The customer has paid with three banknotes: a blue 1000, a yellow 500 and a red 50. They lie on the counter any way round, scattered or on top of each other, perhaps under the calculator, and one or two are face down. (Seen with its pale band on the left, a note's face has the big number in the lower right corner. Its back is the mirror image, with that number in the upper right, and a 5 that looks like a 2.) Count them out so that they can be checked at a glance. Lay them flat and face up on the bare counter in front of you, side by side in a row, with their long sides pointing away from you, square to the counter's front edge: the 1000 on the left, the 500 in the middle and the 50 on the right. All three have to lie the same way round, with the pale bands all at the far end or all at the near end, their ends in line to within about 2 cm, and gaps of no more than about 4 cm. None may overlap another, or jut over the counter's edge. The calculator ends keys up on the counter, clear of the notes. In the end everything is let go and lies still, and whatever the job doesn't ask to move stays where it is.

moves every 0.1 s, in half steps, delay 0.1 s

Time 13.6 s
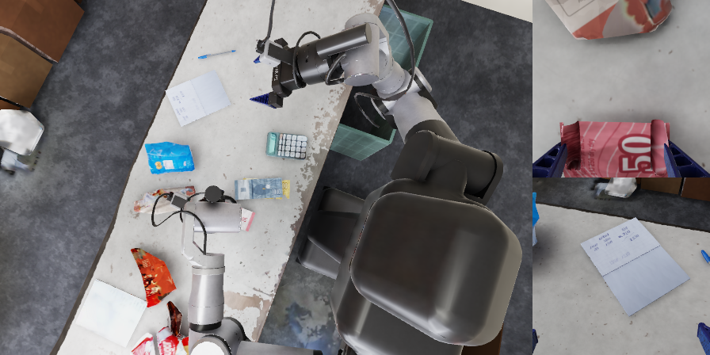C584 R489673334418558507509501600103e589675326 L455722250476597510536500593064e476644181

L495524503
L497520503
L499516504
L499514502
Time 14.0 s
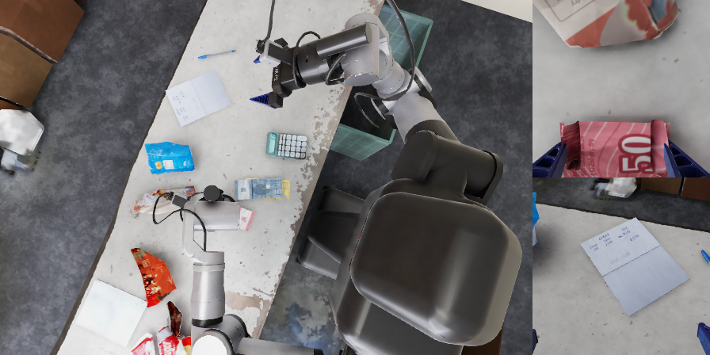C584 R489673334418558507509501600103e589675326 L454726251476597510536500593064e477646182

L499514502
L499516502
L499514504
L499510502
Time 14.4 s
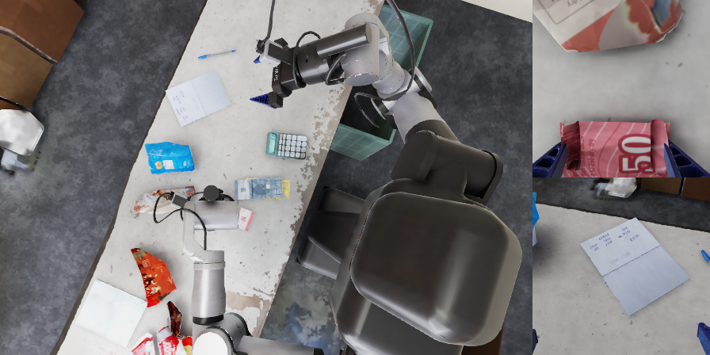C584 R489673334418558507509501600103e589675326 L453729251476597510536500593064e477647182

L501504502
hold
hold
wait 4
L500502500500502500521
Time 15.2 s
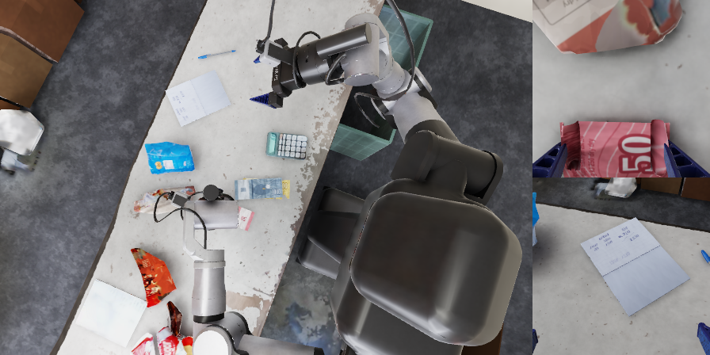C584 R489673334418558507509501600103e589675326 L453729251476597510536499593064e477648183

L500502500500502500521
L501500498500500500516
hold
hold
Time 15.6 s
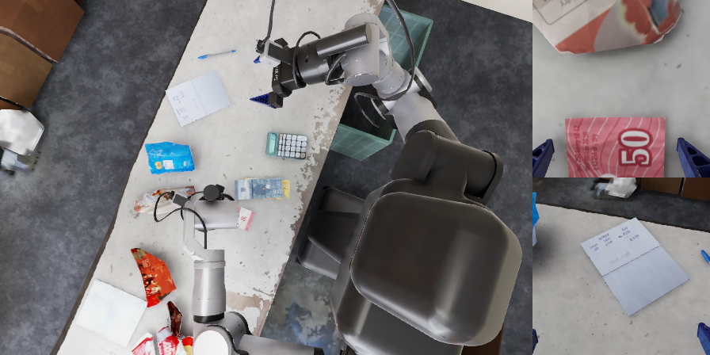C584 R489673334418558507509501600103e589675326 L453729252477597510537499593083e477647183

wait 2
L507470504500488500500
L514438508502476501500
L534444528503476503500
L552472535501476502500
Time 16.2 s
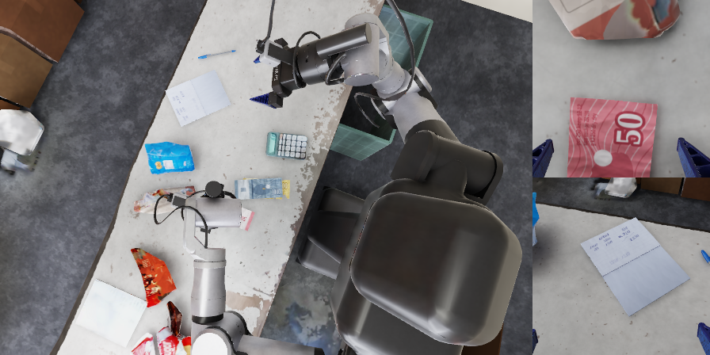C584 R489673334418558507509501600103e589675326 L455723252475597507525499597083e477645184

L548490530500486500500
L542496526500486500500
L548500528500482500500
L550502530500486500500
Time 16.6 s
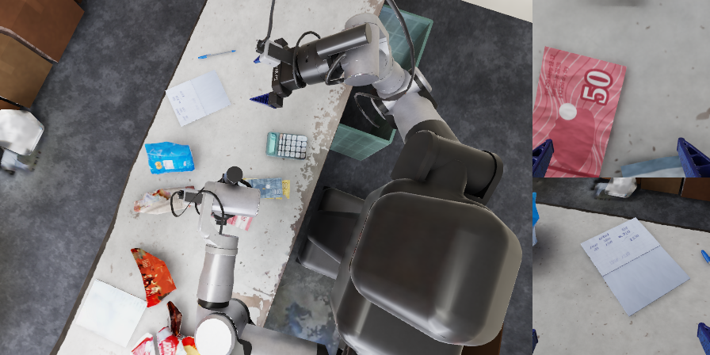C584 R489673334418558507509501600103e589675326 L465721258475597504511499599083e479645191

L524500517500492500500
L518506511500494500500
L518512511499490502500
L522514512500492500500
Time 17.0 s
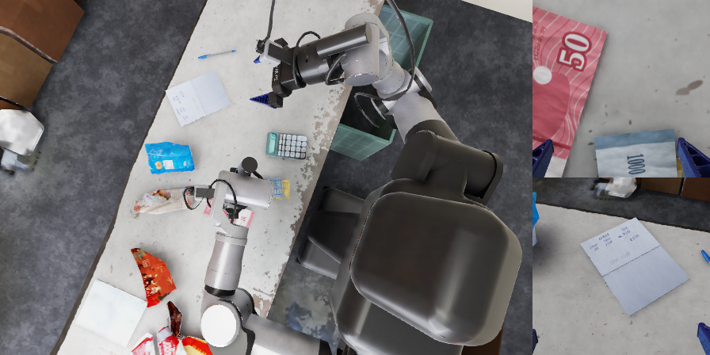C584 R489673334418558507509501600103e589675326 L472722262474597502503498600083e481646196

L516512509498494499500
L512510508498494499500
L510508507
L507506504499496502500e502488509
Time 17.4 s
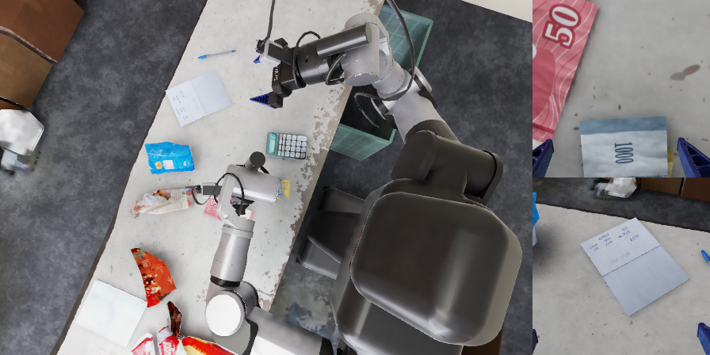C584 R489673334418558507509501600103e589675326 L475724264475597501499499600083e483648200

L509506505499494502500e501486511
L506504508
L509506507500498500500
L505502505
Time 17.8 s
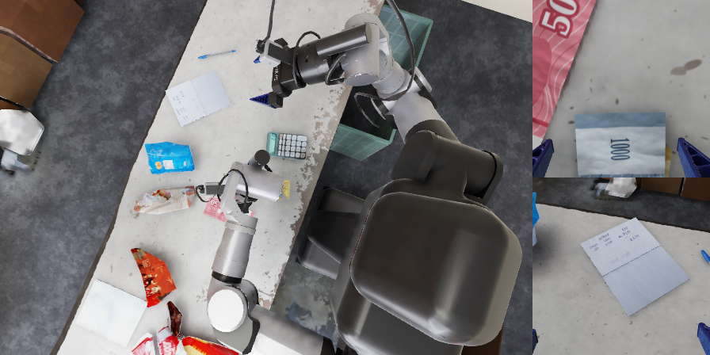C584 R489673334418558507509501600103e589675326 L477725264474597499496499600083e483647201

hold
hold
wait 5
L500506500
L500510500
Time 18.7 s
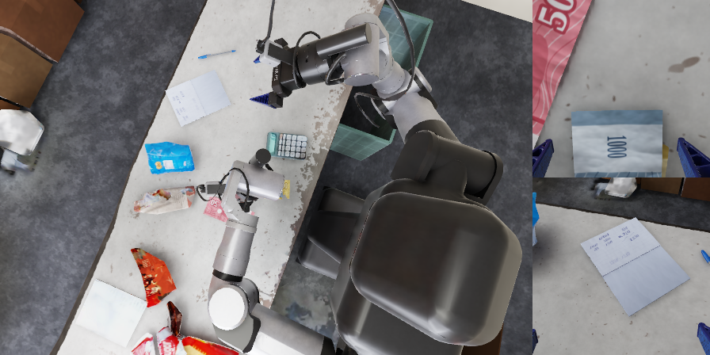C584 R489673334418558507509501600103e589675326 L477726265474597499495499600083e484647202

L502514501
L502514501
L502514499
L501514498
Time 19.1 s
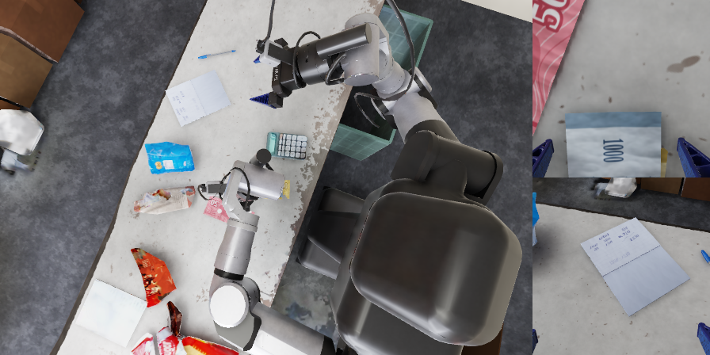C584 R489673334418558507509501600103e589675326 L477728265474596500496499600083e484648203

L501514498
L501510498
L501508498
L500508500
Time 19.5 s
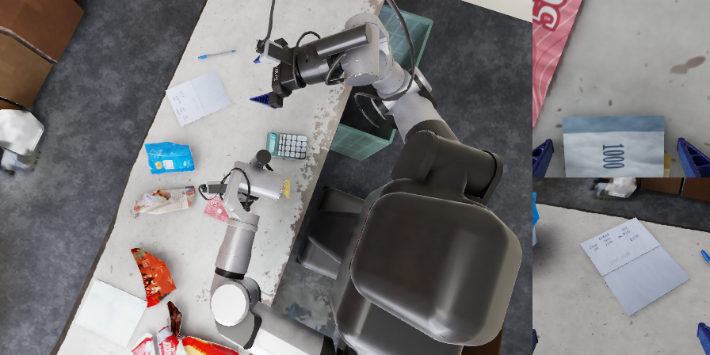C584 R489673334418558507509501600103e589675326 L477730265474597500495499600083e484649203

L501508498
L501508498
L500500500
hold
L500498500
hold
L500500500500500500460
